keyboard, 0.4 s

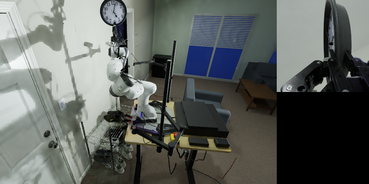R -221 115 1478, 1 -93 37, 0 37 93, 21. Camera 1012, 0 50 87, 100 -1 0

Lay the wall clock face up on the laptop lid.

> d45 r9 s1 k1 e7 x21
